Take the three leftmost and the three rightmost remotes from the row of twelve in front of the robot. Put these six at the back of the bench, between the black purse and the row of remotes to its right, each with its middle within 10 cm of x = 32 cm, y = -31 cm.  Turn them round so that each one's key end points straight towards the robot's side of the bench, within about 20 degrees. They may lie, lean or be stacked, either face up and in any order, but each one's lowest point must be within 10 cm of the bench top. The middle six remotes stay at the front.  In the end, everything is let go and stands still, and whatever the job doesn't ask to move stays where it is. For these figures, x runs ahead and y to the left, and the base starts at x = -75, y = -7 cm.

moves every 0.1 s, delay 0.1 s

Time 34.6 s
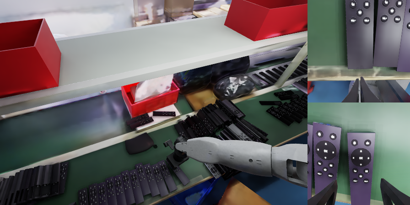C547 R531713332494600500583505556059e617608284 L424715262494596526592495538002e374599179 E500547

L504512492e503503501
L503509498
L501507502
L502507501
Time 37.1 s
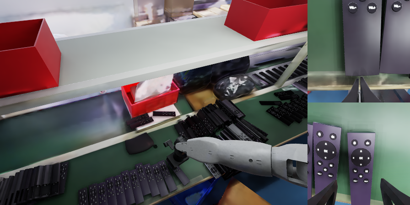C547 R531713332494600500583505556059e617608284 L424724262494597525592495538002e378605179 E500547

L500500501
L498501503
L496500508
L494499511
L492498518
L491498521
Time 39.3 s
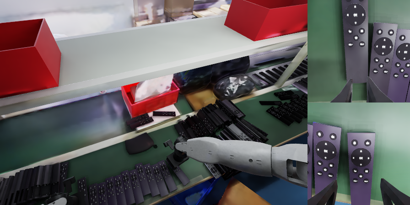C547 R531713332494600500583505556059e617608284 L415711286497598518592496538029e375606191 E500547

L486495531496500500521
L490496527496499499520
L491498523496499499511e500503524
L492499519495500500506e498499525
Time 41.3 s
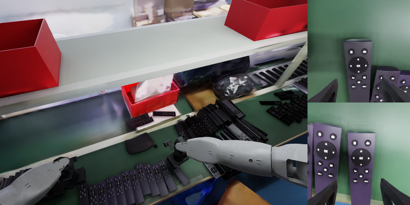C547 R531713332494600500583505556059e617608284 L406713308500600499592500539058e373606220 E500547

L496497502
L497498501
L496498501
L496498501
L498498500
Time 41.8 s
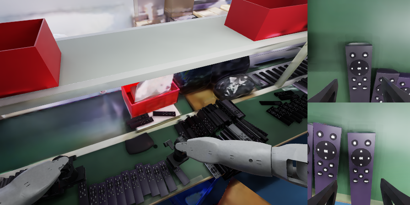C547 R531713332494600500583505556059e617608284 L406713308500600499592500539058e373605220 E500547

L498498500
L499498500
L500498501
hold
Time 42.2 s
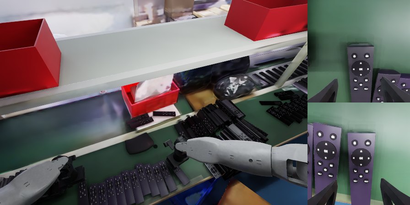C547 R531713332494600500583505556059e617609284 L405713308500600500592500539058e373605220 E500547

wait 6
R501503500 L501502500
R501507500 L501507501
R501513499 L502512501
R500516497 L505515501500498499500e504503508
R500518496 L506517500e504503509
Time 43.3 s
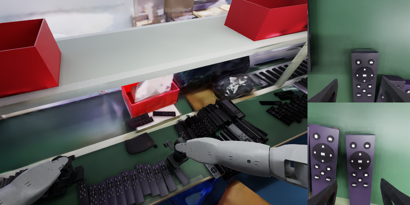C547 R531717333494600500583505556059e616610283 L404717308499600500592501540058e374607221 E500547

R499519497e490513493 L502515503
R500516499e491513492 L499511506
R500515497 L502510503
R499509497 L503507500
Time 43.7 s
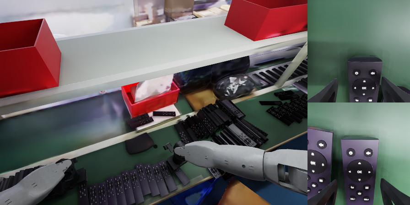C547 R531724332493600500583505555059e613614281 L404723309499600500591501541058e376609223 E500547

R500504500 L503505499e500497506
R500501500499500499460 L502502500500501500460e498495506
R501500499499500499460 L500497503501500500460
R500500499500500500460 L498495505501500500460
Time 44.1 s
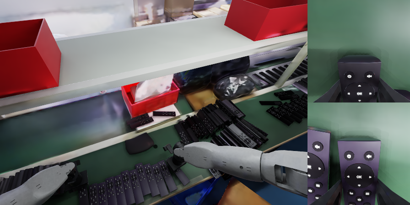C547 R531725332494600500583505556042e612615281 L406726308500600499592501540042e377610224 E500547

R500499499500500500460 L499496503500500500460
R500499499500500500460 L500497502500500500460
R500499499500500500460 L500498500500500500460
R500493499 L500492500
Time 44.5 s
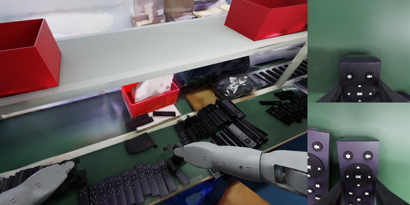C547 R531725332494600500583505556042e612615281 L406725309500600500592500540042e376609224 E500547

R501486499 L500486499
R500473499 L499473500
R502464502 L499464500
R503473506 L498475500
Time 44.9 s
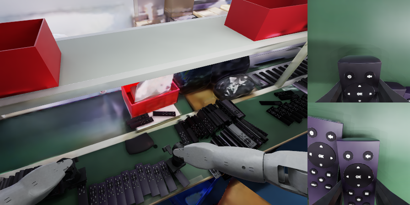C547 R530719329495600498583506556042e614614281 L406717309500600500591500540042e374606224 E500547

R503485509 L497490499
R503495504 L497500497
R502497502 L502501497
R502498502 L502501498
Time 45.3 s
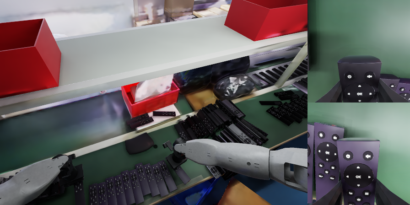C547 R530715332494600500583505556042e616612282 L404713310499600501591500541042e372602223 E500547

R502498502 L502500498
R501497501 L502500498
R501498501
R501498501
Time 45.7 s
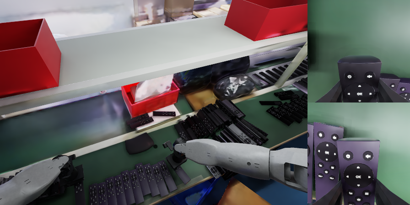C547 R530715332494600500583505556042e616612282 L405714309499600501591500541042e372603223 E500547

hold
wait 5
R500493500500497500490 L501492501500502500490
R500487501500494500490 L503486502500505500490
R501483503501490500490 L507483503501509499490
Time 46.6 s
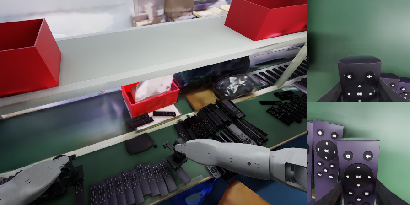C547 R531714330494600498581506559042e617610282 L406713309500600500592500538042e372602223 E500547

R501482507503488501490 L507482505501511500490
R500483510504485502490 L506484507502513499490
R501486509505482502490 L508485508503516498490e493484508
R502489510506481502490 L510489506504517498490e493484508
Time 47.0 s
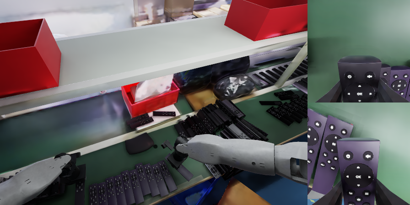C547 R531710332492600500566505575042e619605285 L410709310502600502598498521042e370600224 E500547

R501489512506481502490 L507488508504517499490
R500491514507481502490e503487506 L508489513506516499490
R499491516507481502490e503492503 L511492511505516498490
R498494513505481502490 L513496506504516498490
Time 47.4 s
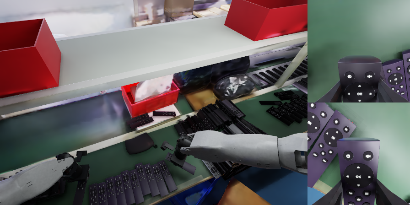C547 R531707337488599507543498590042e620598289 L414707313505600508600495497042e369597226 E500547

R501499507503481500490 L514497505504516499490
R501497513504481499490e496492506 L515495508504516499490e499492512
R495491520505481500490e495498503 L516494509504516499490e499491515
R495494517504480499490 L517492514504517500490
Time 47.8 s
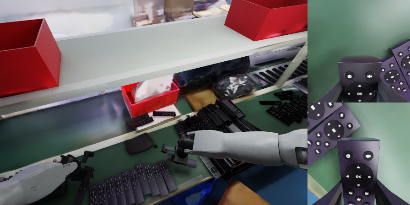C547 R533707340487599507517495598042e620596291 L421709312509599510596494474042e369596229 E500547

R498499511503480499490 L515490519505517502490
R498499511503480499490e495499503 L516491517504516502490
R498496515504481499490 L521495511502517501490
R498496516504481499490 L523497508501517501490e505497520
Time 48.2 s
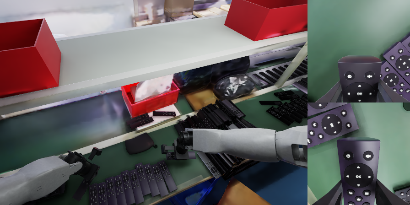C547 R534708345487599508489491599042e618595292 L425707318508599514588499452042e370596234 E500547

R497497513503480498490 L522496510501516502490e505495523
R497497514503480498490 L522491517502517502490
R498496515503480499490e494502501 L522488523504518502490
R498496515503480499490e495503500 L523490520503517501490
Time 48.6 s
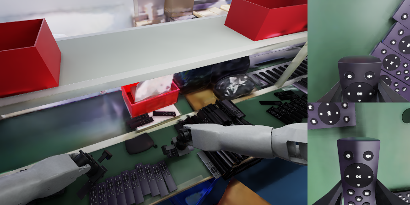C547 R534708348488599508464488593042e616595294 L432708319508599512576501434042e372596240 E500547

R499498515503481499490 L521495513502516501490
R500500512502480498490 L522496512502516502490
R498499511502479498490e493505500 L522495513502516502490e509493526
R496495515503480499490e494508498 L523493516502516502490e509493527
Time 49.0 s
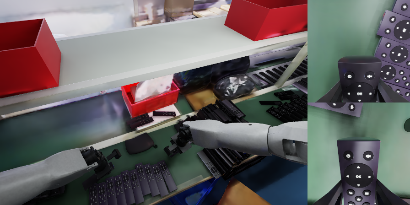C547 R535708353489599507435488575042e614595295 L441708322508599511556505417042e375596248 E500547

R497496515503481499490 L523491520503517501490
R503502507501481496490 L524491522504517502490
R500499511501480496490e490506500 L524492517503517501490
R495495514501480497490e489511498 L524495514502517502490
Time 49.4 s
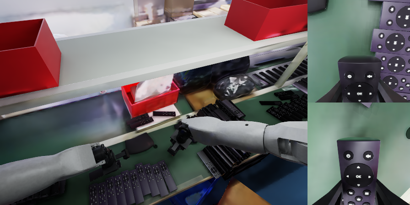C547 R536708358491599506417489554042e611596295 L450707327509599512534509406042e379596257 E500547

R495497513500481497490 L523495513502516502490e513505514
R499502505498480495490 L523494516503516502490e513508512
R499500508499480495490e486507501 L524496513502516501490
R496495512500480496490e487510499 L522501505499517502490
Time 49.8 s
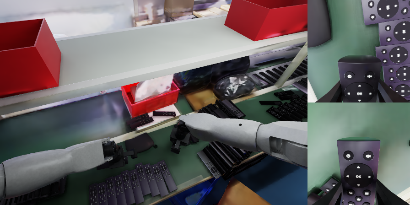C547 R536708362494600503406493533042e607598296 L458706332509599514514513402042e384597262 E500547

R496497510499481498490 L522498509501517502490
R499506503497480496490 L523493517503516502490e515509510
R498508505498480496490e482510500 L523492518502516502490e516512507
R496510507499480497490e480515496 L522498510500516503490
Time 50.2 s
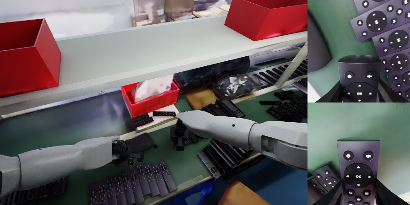C547 R537709367500600501400500501041e601601297 L467704338509599515487516402042e390599269 E500547

R493513506499481500490 L521504499498516504490
R498521498498483498490 L521499506499517503490e517508511
R498522499498485498490e479514496 L521493515500517503490e518509509
R496520502499489499490e478517493 L520494516501515502490
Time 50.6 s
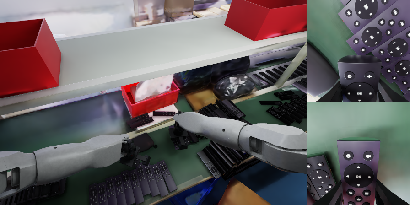C547 R537715370501600500403501476041e594605296 L475706339507599510463512408042e396602273 E500547

R495523498499493500490 L519500506498516503490
R496521494499496500490 L518499505498517503490
R497516495 L518497510499516504490e518509507
R497508499499499500514e489510494 L518493514500516503490e518511504
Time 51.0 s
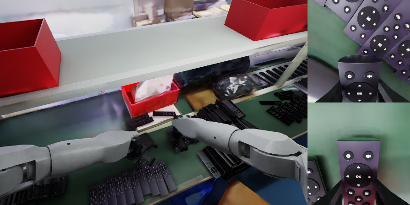C547 R536724369500600499404500471041e588610294 L481707340503600505441506419042e403603278 E500547

R497504500e492509494 L519496511500516502490
R496502498499500500515 L516504499497516503490
R497503495499500500506 L515500504498516503490
R497493497 L518495512499516502490e520507507
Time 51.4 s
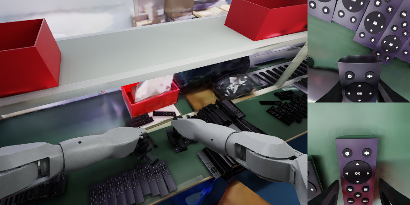C547 R535724370500600500404500470054e586612293 L487708341502600503426503432042e409606281 E500547

R498485498 L520491516500516502490e521509506
R503473495 L524496512499516501490
R513467493 L526501505498517502490
R515476497 L516500505499510502490
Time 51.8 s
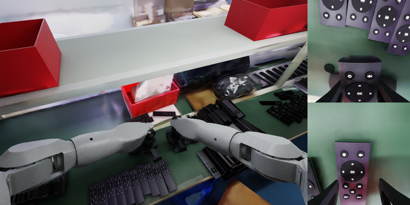C547 R534717366500600498405499469055e593611292 L496708346500600500411500454042e417608285 E500547

R523481496501502500500 L517498511500507501490e519508502
R526481489502503500500 L520500514501507500490e523511501
R519483485501503502500 L516505510500506501490
R528488486501506502500e538486491 L522513504499506501490
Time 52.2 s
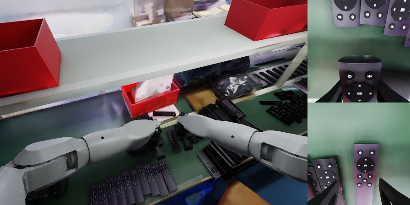C547 R541710365499600500404500472055e605608291 L501707352499600502408500462042e425611287 E500547

R529489485502509503500e539486488 L530515508499505500490
R522491488501506502500 L525508509500503500490
R522490493502508502500 L525509508e530510500
R520491492503512504500 L528514510e537512498
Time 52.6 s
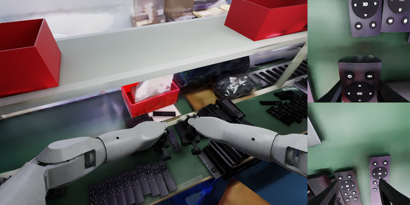C547 R552707360497600503401498484055e619604286 L513713354499600501405499469042e438614289 E500547

R510493490502509504500 L515515508
R518499488501510503500 L518516502
R519498487502513505500 L522519505
R516495486502514507500 L512518507
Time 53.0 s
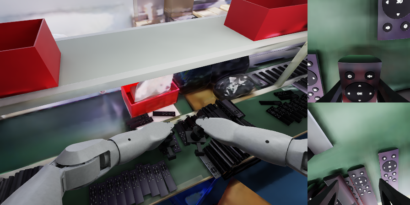C547 R556704357490599508400490499055e627604280 L518720358499600501406499467042e448618289 E500547

R521497488502515506500 L508512501
R519498490502515506500 L504507498500501499514
R515499490501515507500 L498505500
R512499490501512507500 L495502501500499501514
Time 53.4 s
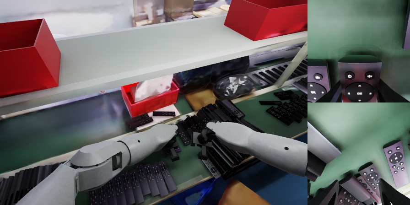C547 R562703355485598514403483518055e635603273 L522724357500600501405501468046e455619288 E500547

R511499491501510506500 L497500501500499501505
R510499492500508504500 L498492501
R509499494500506503500 L497484501
R505498496500503501500 L498479501e487497500
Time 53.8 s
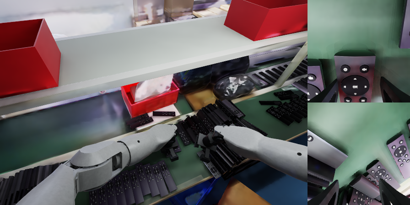C547 R567703352480596518408475531055e640603268 L522723356499600500405499469055e454619288 E500547

R502498497 L496480504e487497500
R501498498 L494483504
R500498498 L495488500
R501498498 L497489501
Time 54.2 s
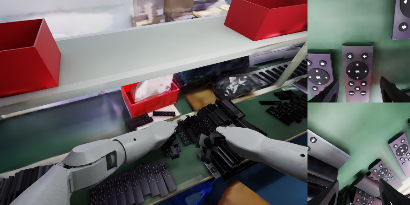C547 R567703351480596518409475532055e641603266 L522717357499600501405500469055e450618289 E500547

R501498498 L497490502
R501499498 L496490502
L496489503
L496489504
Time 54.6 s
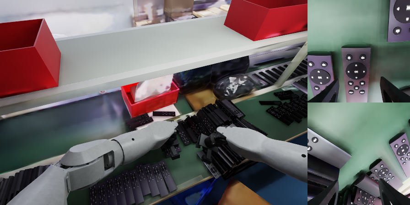C547 R568703351480596518409475532055e642603266 L522715356499600500405499469055e449618289 E500547

L496492504
L497494503
L497496502
L497497502
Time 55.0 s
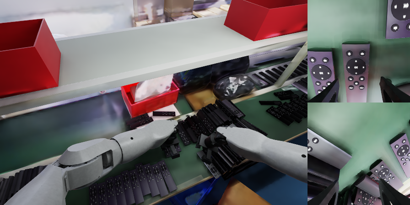C547 R568703351480596518409475532055e642603266 L522713357499600501405500469055e448617289 E500547

R500498500 L497497503
R500498500 L497497502
R500498500 L497497502
L498497502
L499497501
hold
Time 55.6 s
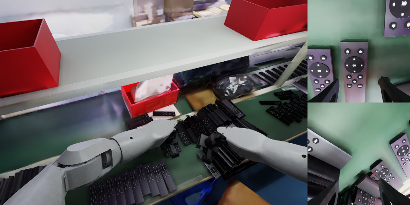C547 R568703351480596518409475532055e642603266 L521713357499600501405499468055e447617289 E500547

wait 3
R500498500498501502500 L497498497500498497500
R500498500497502503500 L495497494500496495500
R500498500495503505500 L487496490500492491500
R502500500494505506500 L481498485499490489500
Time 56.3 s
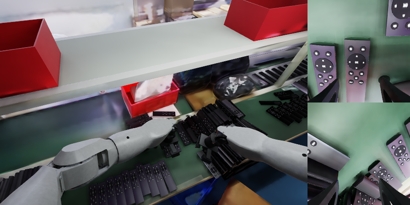C547 R567702351476596514411472535055e642603266 L520710357506600502407506463055e440617287 E500547

R502500500491507508500 L475499479498488487500
R500500500489507509500 L471500477498487486500
R501501501488508509500 L471500476497486485500
R499500501489508509500 L471500476496487485500
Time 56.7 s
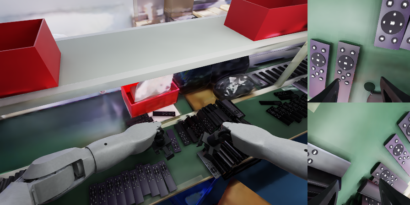C547 R569702351465594504419468549055e641604266 L512708349527596503419524446055e424620278 E500547

R494500497488507509500 L472500476495487486500
R492500494487507508500 L473500476495486486500
R488499493488508507500 L473500475494485487500
R483497491488509507500 L473501474493486488500
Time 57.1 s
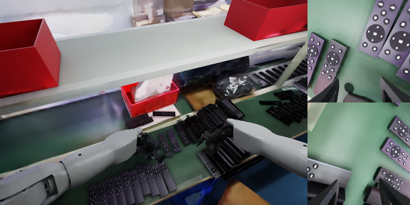C547 R567702349455589494428468562055e639605267 L505707343544590503435534432055e411621267 E500547

R479498488488510506500 L472502474491485489500
R478500487488510504500 L473501476491484490500
R477501486488511501500 L474501476490484494500
R476500487489513500500 L474501475489484496500
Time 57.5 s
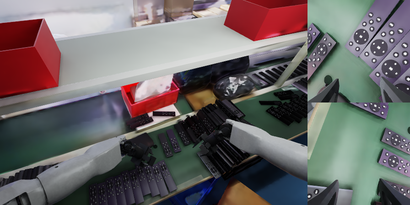C547 R560701344447584486443477579055e637608267 L494706334557582505460532414055e399621254 E500547

R474499487491514499500 L476500476488483497500
R474500486491513499500 L475500477488483498500
R475502485491513499500 L474501477489483499500
R475502485491513498500e493512492 L475501476490483499500e483495470
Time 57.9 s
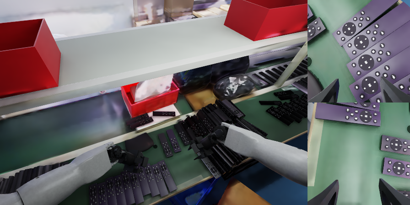C547 R551702339446583486460489591055e636611265 L485705326558581505483518403055e391619244 E500547

R474502485491513498500e492513492 L475501476490483499500e484495469
R473503483490514499500 L476503473489482498500
R474504483490514499500 L476503473489482498500
R475504483491514499500 L475503473489483499500
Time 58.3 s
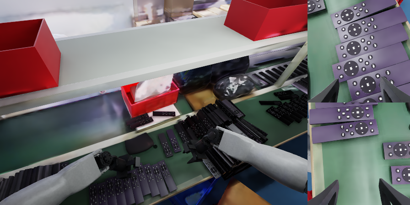C547 R542703334446583486480503598055e633615263 L476705318559580509509504401055e385617234 E500547

R475502486492514499500 L474502475490483499500
R475502485492514500500 L474502476490482499500
R475503484491513500500 L475503474490482499500
R475504482491513499500 L476504472489482499500
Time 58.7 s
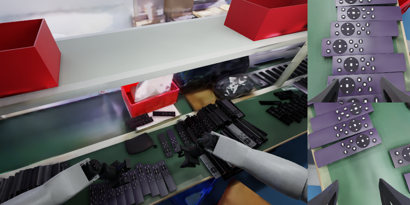C547 R535703330444582489498512599055e631619260 L468704312558580513531492405055e380613225 E500547

R475504483491514499500 L476504472490482498500
R474503483491514500500 L476504473490482498500
R476505482491514500500 L475505472490483498500
R476505480491514500500 L477505472490483498500
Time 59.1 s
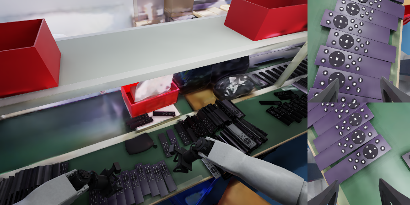C547 R526705325443582491522525594055e627625255 L458705302558580518557477421055e374608214 E500547

R476505479491514500488 L479505474490482498487
R476505478491514500488 L481505475490482498487
R478505479491514501480 L483505477490482500480
R480505479491514501488 L485505478490482502488e498494478
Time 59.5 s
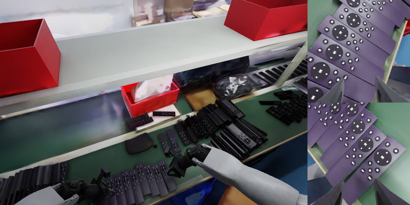C547 R519707319442582495541535584037e622632247 L450706295554581522574466442036e371603206 E500547

R483506480492514499481 L488504481491483503481e501498478
R484505481492514497489 L491505480490482504488
R484504481494514495485e487511482 L494507479490482505486
R484503482496514494492e498500497 L497505481492483505493
